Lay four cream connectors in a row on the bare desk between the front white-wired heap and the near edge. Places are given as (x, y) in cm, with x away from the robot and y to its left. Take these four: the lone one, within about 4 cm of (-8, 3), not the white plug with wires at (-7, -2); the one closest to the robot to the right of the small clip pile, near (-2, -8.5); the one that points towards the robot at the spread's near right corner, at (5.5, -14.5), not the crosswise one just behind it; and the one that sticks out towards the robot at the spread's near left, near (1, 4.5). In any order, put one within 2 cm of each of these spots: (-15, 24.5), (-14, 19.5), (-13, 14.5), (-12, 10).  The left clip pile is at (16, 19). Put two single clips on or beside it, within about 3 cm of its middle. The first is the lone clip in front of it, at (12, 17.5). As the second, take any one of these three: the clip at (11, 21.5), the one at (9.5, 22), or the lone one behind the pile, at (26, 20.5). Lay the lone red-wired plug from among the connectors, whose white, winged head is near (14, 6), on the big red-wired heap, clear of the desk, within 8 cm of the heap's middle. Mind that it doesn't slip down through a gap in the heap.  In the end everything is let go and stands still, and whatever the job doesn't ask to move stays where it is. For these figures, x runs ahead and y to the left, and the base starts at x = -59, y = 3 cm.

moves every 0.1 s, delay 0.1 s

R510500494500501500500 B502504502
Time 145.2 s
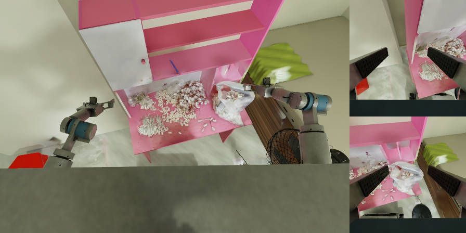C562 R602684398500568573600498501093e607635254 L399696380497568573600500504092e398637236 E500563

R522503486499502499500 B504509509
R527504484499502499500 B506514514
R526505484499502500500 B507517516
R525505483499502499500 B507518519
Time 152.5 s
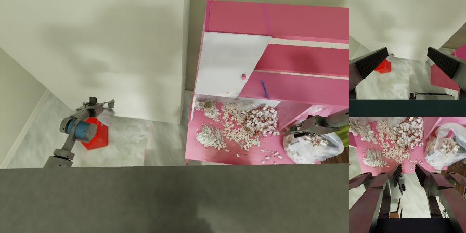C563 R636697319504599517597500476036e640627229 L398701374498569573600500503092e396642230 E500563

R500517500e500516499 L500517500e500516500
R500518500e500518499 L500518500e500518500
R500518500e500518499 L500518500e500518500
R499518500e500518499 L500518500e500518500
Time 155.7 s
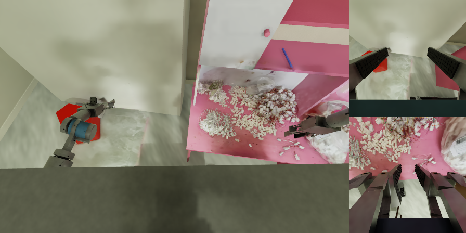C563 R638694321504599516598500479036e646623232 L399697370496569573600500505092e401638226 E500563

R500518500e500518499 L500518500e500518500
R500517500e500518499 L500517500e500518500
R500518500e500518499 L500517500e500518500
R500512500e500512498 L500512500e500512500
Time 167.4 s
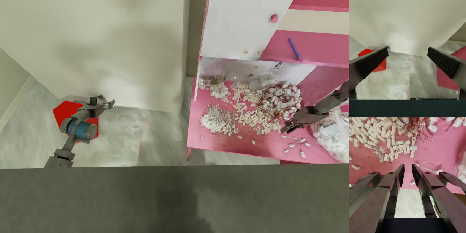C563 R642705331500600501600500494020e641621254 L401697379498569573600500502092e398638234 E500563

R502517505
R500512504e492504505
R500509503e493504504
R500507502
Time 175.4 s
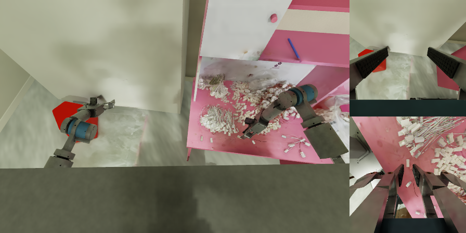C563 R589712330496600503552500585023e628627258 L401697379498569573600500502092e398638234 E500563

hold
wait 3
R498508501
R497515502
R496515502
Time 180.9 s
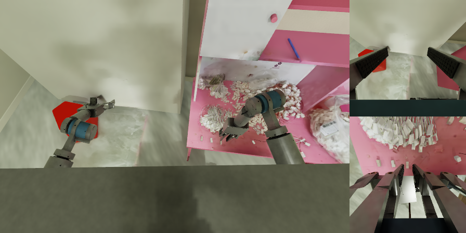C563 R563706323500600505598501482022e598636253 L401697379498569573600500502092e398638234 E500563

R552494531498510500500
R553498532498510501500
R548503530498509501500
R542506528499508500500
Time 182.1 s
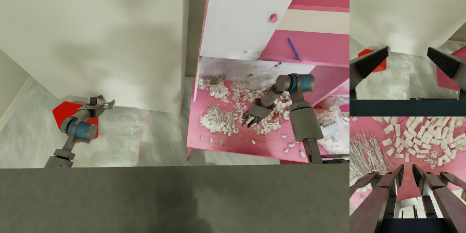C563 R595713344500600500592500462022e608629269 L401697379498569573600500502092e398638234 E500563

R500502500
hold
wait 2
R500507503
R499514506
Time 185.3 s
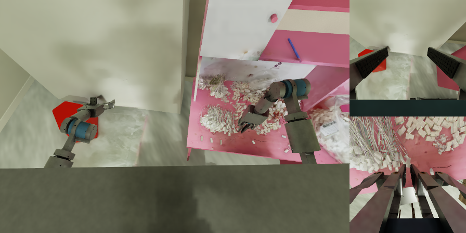C563 R583707332500600501595500470011e605633259 L401697379498569573600500502092e398638234 E500563

R465511459500487500500
R479521475500492500500
R494529492
R500523498
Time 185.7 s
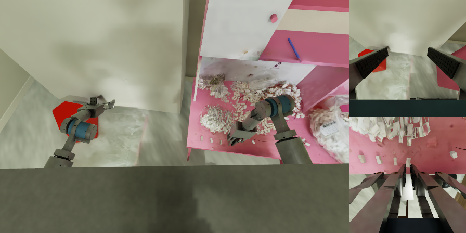C563 R571714318499600501599501484011e602636249 L401697379498569573600500502092e398638234 E500563

R499515499
R500509500
R500505500
R500503500500500500512
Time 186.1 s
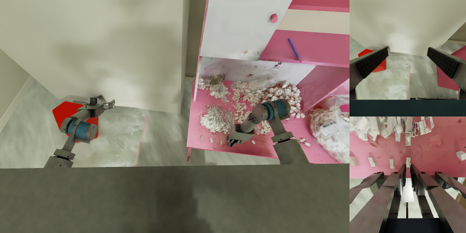C563 R571719318500600501599501484011e602637247 L401697379498569573600500502092e398638234 E500563

R500501499500500500512
R500500500500500500508
R500501500
hold
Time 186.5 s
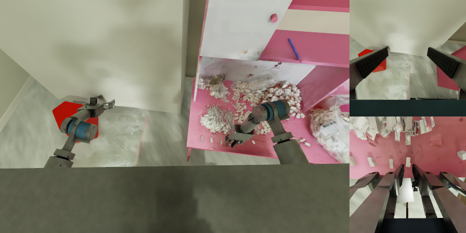C563 R571720318500600501599501484021e602637247 L401697379498569573600500502092e398638234 E500563

hold
R500492500
R500483500
R500469503
R500456506501501500500
R497468530506504498500
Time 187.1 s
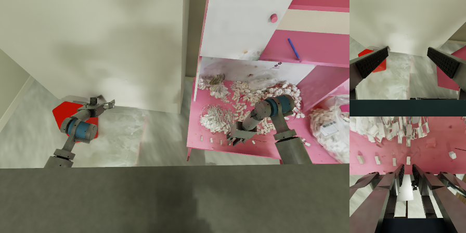C563 R571710318500600501599500484021e602636250 L401697379498569573600500502092e398638234 E500563

R494483551509507497500
R493492560511508497500
R493498562511508496500
R493500561511508496500
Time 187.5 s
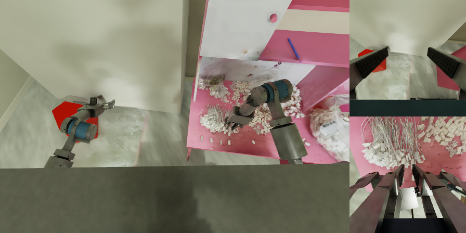C563 R569703339505599514596499473021e597634260 L401697379498569573600500502092e398638234 E500563

R492499562512508497500
R492499562512508497500
R493499562511508496500
R493502556510506496500
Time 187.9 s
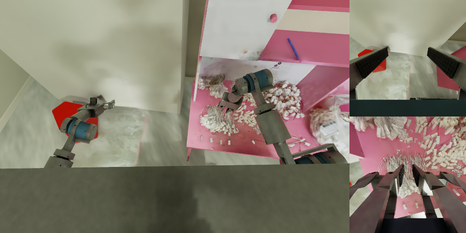C563 R566703366513595529592500460021e589629271 L401697379498569573600500502092e398638234 E500563

R494506550509505497500
R497513531505503499500
R499519514
R501516507
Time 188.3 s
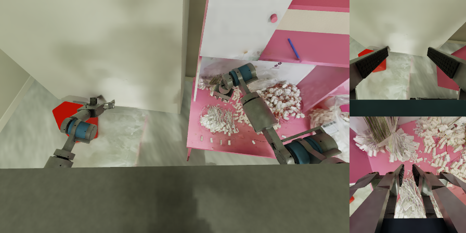C563 R564707384518591538589501454021e582624280 L401698378498569573600500502092e398638234 E500563

R501512503
R500509502e495500499
R500506501
R499504500
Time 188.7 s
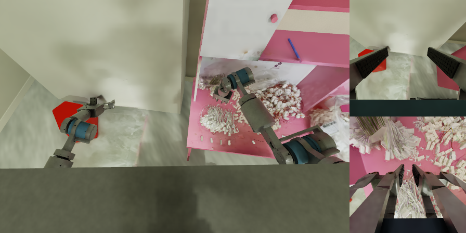C563 R565712384518591538589501454021e581623280 L401698379498569573600500502092e398638234 E500563

R500503501
R500502501
hold
hold
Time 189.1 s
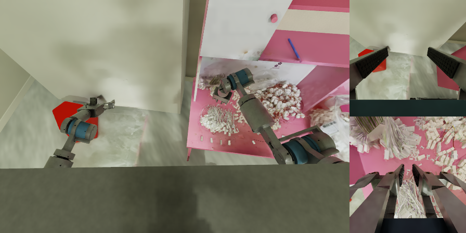C563 R565714384518591537589501454021e581623280 L401698379498569573600500502092e398638234 E500563

hold
R501507500
R502513501
R502512502501501500500
R502511501
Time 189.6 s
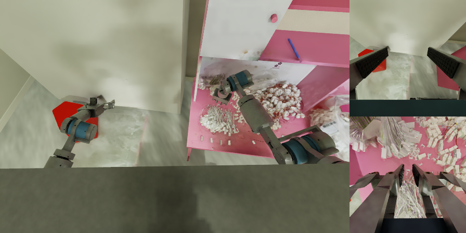C563 R566717384518591538589501454021e581623281 L401697379498569573600500502092e398638234 E500563

R501509500
R501506501
R500504501
R500502501
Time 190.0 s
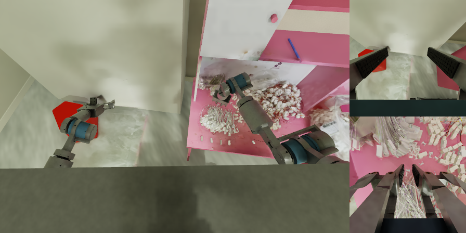C563 R566720385518591538589501454021e580623281 L401697379498569573600500502092e398638234 E500563

R500502500
hold
R500501501
R501502501
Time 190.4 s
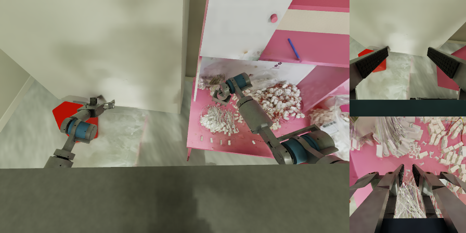C563 R566720385518591538589501454022e580623281 L401697379498569573600500502092e398638234 E500563

R500502501500500500486
R500501500500500499486
R500500500500500500492
hold
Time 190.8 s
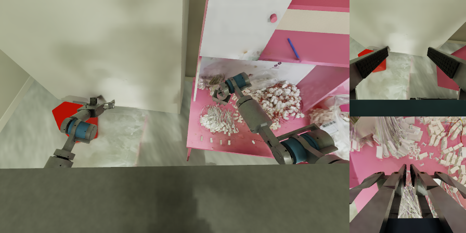C563 R566720386519590538589501454010e580622281 L401697379498569573600500502092e398638234 E500563

hold
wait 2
R500491500
R500482500
R505479502503490500500
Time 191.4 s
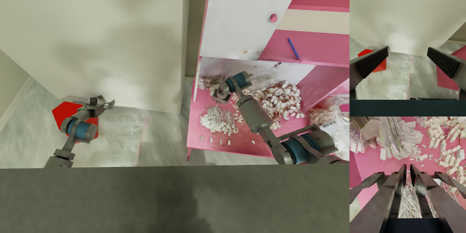C563 R565717386519590539589502454010e582623280 L401697379498569573600500502092e398638234 E500563

R510476504507481499500
R517487503509476499500
R518497505511471500500
R519500504511471500500
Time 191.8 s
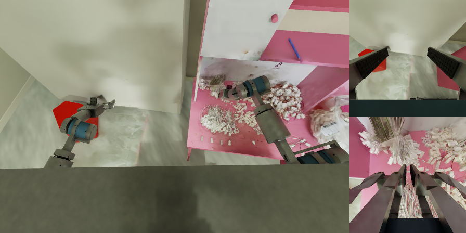C563 R569709389505585553599504485010e595630270 L401697379498569573600500502092e398638234 E500563

R520499504511471500500
R520500507511472501500
R520501508510473501500
R511504507506485501500
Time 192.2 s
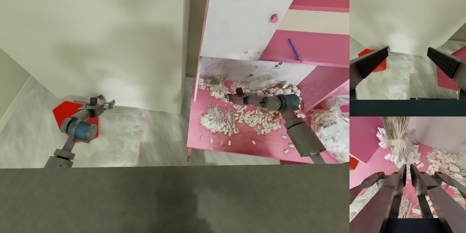C563 R576709391478575562594501533010e618630261 L401697379498569573600500502092e398638234 E500563

R504507507501497501500
R497506505
R498504504
R499502501
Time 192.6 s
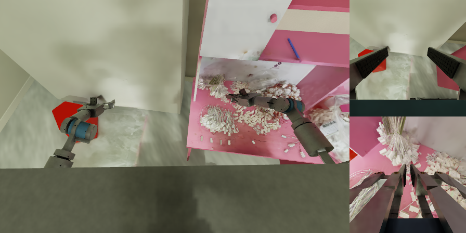C563 R578712393472573562591500540010e623628263 L401697379498569573600500502092e398638234 E500563

hold
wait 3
R498505504
R496509507
R495508506
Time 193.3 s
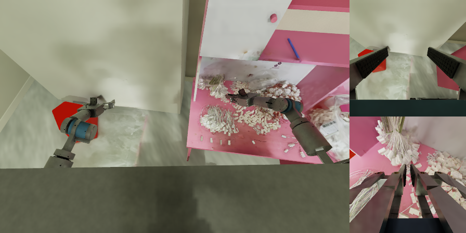C563 R578713394472573562591500541010e621628264 L401697379498569573600500502092e398638234 E500563

R495507505
R497505504
R498503503
R499502501501500501505
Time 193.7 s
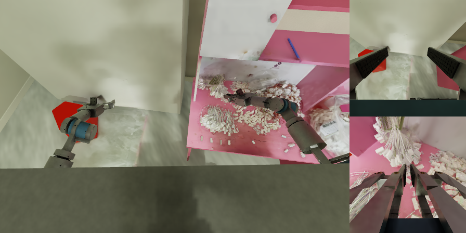C563 R576716396472573562591500540010e619628266 L401697379498569573600500502092e398638234 E500563

R499501500501500501505
hold
hold
hold
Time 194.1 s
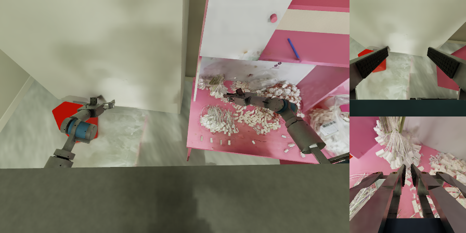C563 R576715397471572563591501541013e619628266 L401697379498569573600500502092e398638234 E500563

hold
R502495496
R504489491
R505483483499505499510
R506479476499511499510
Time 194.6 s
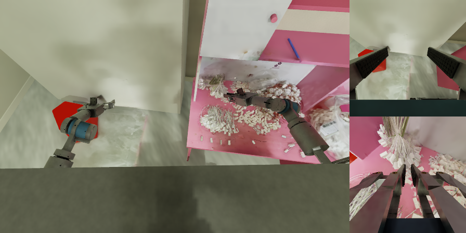C563 R576711395472572564592502538015e620629263 L401697379498569573600500502092e398638234 E500563

R501486476500519498506
R494494478499526499500
R493504485499520498500
R494511492499513498500
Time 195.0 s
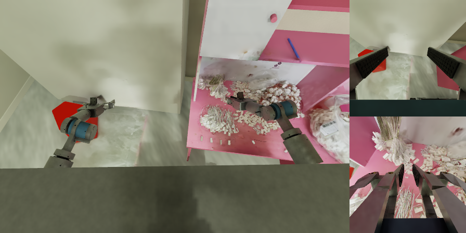C563 R576706385493573568600502508022e612634252 L401697379498569573600500502092e398638234 E500563

R496511497500507500500
R498509501
R499507501
R500505501
